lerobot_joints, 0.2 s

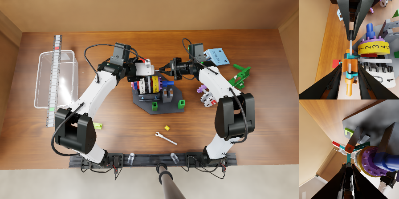R joints 8 110 77 -23 -52 98, 417 -44 148, 20 83 -51, -89 -6 -45, 15. L joints -17 102 79 -32 25 68, 408 44 165, 36 -56 -74, -92 -7 -39, 37. Camera 29 18 894, 30 0 -95, -1 -100 -1
{"right_j1.pos": 8.4, "right_j2.pos": 109.6, "right_j3.pos": 76.5, "right_j4.pos": -22.8, "right_j5.pos": -51.5, "right_j6.pos": 97.7, "right_grip.pos": 15, "left_j1.pos": -16.6, "left_j2.pos": 101.8, "left_j3.pos": 78.9, "left_j4.pos": -32.1, "left_j5.pos": 24.9, "left_j6.pos": 67.9, "left_grip.pos": 37}

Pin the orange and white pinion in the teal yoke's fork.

{"right_j1.pos": 8.4, "right_j2.pos": 109.6, "right_j3.pos": 76.5, "right_j4.pos": -22.8, "right_j5.pos": -51.6, "right_j6.pos": 97.7, "right_grip.pos": 0, "left_j1.pos": -16.5, "left_j2.pos": 102.1, "left_j3.pos": 78.8, "left_j4.pos": -32.1, "left_j5.pos": 25.2, "left_j6.pos": 68.4, "left_grip.pos": 0}
